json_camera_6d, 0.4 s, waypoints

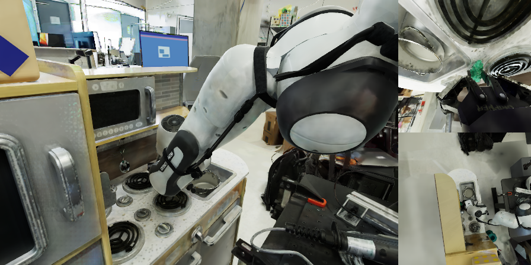R -135 167 824, -20 57 80, -96 5 -27, 38. Camera 484, 5 -93 -36
{"arm": {"position": [-0.135, 0.167, 0.824], "rotation": [0.198, 0.818, -0.541, -0.960, 0.051, -0.274], "gripper": 0.038}}

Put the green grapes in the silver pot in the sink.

{"arm": {"position": [-0.106, 0.134, 0.771], "rotation": [0.261, 0.799, -0.541, -0.941, 0.085, -0.328], "gripper": 0.000}}
